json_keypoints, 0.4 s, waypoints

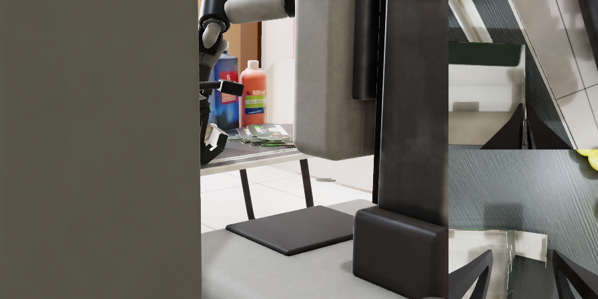R 535 -56 49, 1 27 -96, 92 -38 -10, 57. L 374 12 38, -8 -22 -97, -92 38 -1, 3. Camera -611 626 247, 81 -56 -18, -57 -82 0
{"right": {"points": [533.6, -88.7, 164.1, 499.8, -41.6, 52.2, 570.3, -71.0, 44.9]}, "left": {"points": [384.4, 39.0, 154.4, 363.4, 16.9, 37.7, 385.1, 8.0, 37.9]}}

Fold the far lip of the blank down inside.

{"right": {"points": [528.8, -87.7, 141.8, 496.6, -41.3, 29.1, 567.5, -71.5, 22.9]}, "left": {"points": [384.4, 38.1, 154.6, 364.4, 15.3, 38.1, 382.9, 7.7, 38.1]}}
